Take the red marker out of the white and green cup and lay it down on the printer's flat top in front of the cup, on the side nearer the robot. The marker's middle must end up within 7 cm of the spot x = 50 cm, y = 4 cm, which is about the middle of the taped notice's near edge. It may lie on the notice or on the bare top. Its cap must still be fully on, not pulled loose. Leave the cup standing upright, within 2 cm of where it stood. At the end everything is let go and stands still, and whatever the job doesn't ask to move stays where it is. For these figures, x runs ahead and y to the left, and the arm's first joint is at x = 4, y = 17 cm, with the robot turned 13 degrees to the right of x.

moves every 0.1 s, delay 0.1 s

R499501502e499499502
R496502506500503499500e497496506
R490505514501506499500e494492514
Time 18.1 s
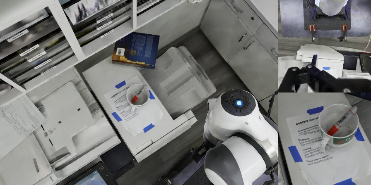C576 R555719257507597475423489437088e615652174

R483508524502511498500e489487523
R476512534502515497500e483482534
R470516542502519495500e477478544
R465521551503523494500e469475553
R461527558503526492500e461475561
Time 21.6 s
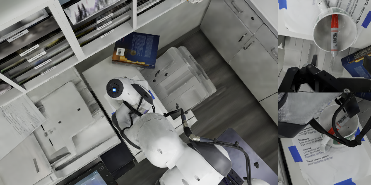C576 R498807332524594523430500572088e531672239

hold
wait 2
R499507499500501500460
R497515498500501500460
R498525500500501500460
R499533501500501500462
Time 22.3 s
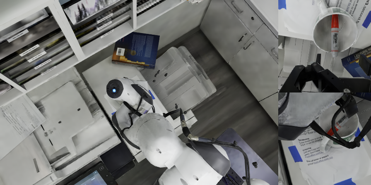C576 R498809332524594524430500572071e530673239

R501540503500501500471
R502542505500502500481
R501534505499502501490
R501530505
R500525505498502502500
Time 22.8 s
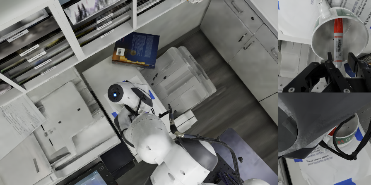C576 R500821333527593526430500572037e525681241

R499522504498502503500
R498517502498502503500
R498515501497501503500
R497514500497501503500
R497513500497501503500
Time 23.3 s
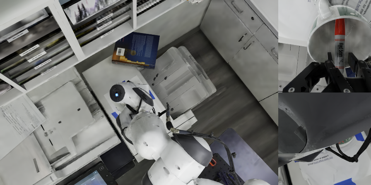C576 R502827335527593526431500572037e523686244

R498513500497501503500
R497511499497501503500
R497511499498501503500
R497511499498501503500
R497510498497501503500
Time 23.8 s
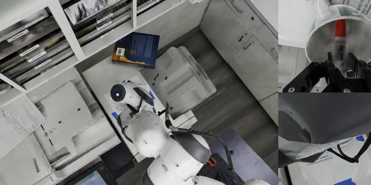C576 R502830336527593526431500572037e523688245

R497508498497502503500
R497506498497502503500
R496504498497501503500
R496503497497501503500
R496503496497501503500
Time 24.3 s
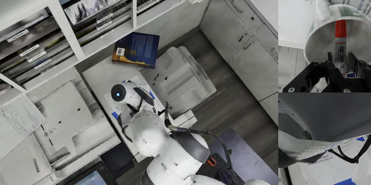C576 R502831337527593525431500573037e523689246

R498503497498501502500
R499501498
hold
hold
hold
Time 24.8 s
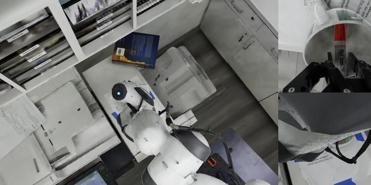C576 R502832336526594524432500574037e523690247

hold
hold
hold
R500499499500500500463
R500499499500500500463
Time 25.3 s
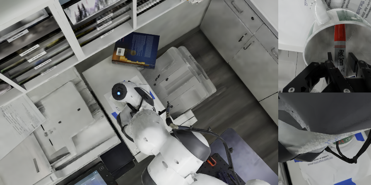C576 R502832336525594524432500573035e523690247

R500499499500500500466
R500498499500500500476
R500498499500500500480
R500498499500500500480
R502489501500500500480
R504481502
R505471503496500504490
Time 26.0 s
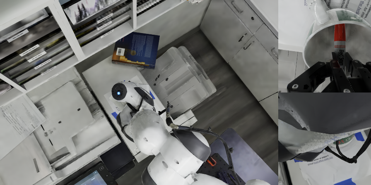C576 R501831336525594524432500573020e524689247

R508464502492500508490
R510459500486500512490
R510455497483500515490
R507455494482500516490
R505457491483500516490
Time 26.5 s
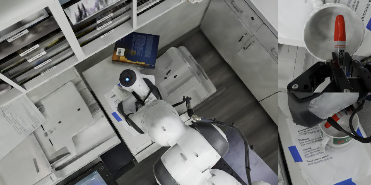C576 R502820339513598514431499573020e534680251

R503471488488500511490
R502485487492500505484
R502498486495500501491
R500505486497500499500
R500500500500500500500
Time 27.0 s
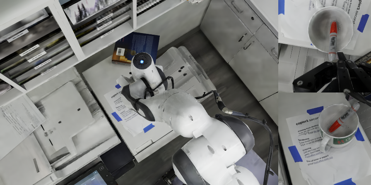C576 R502810339501600503431498572000e545672255

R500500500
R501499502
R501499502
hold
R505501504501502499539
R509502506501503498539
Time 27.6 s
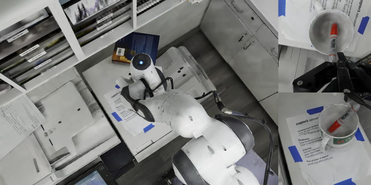C576 R501810338500600503431498572002e545672255

R512505507502506497536
R513507507502508496527
R512511506503511494518
R509515505504512493509
R507518504504512492500
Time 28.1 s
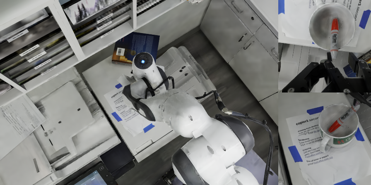C576 R504810340502600504435499576039e545672255

R506519504504512492500
R505520507505510493500
R505520509505508493500
R505521511504506494500
R505521512504504495500
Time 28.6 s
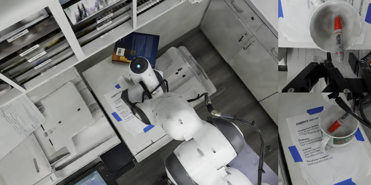C576 R506815338508600505444501583039e540675254

R504517512503503496500
R504516512503502497500
R503514511503502497500
R503515511503502498500
R503513511503502498500
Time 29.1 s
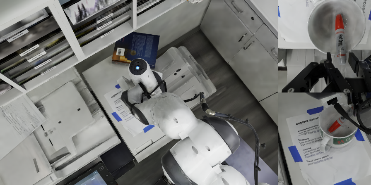C576 R507819339510599505445501583039e538678255

R503514511503502498500
R502514510503502498500
R502512510502502498500
R501510509502502498500
R501508509502502498500
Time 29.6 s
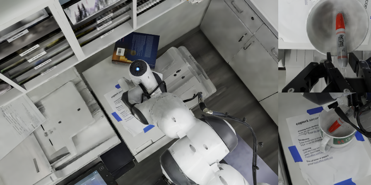C576 R507822340510599506445501583039e538680256

R501506509502502498500
R501506508502502498500
R501506508502502498500
R502506507502502498500
R502505506
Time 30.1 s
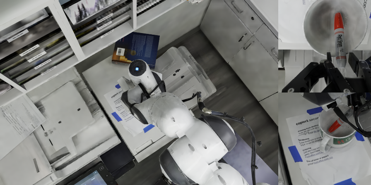C576 R507823341511599506446501584039e537681256

R502502504
R501500502
hold
R500498499
R500498499
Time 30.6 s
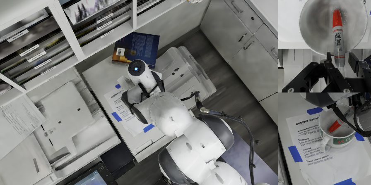C576 R507824342512599507447500585039e537683257

R500499498
R500499498
R500499498
R500499498
R500499498
R500499498
R499498497
R498497495500499501500
R499497495500499501491
R500497495499499501491
R501497495499499501464
R501496496499499501470
R501496496499499501473
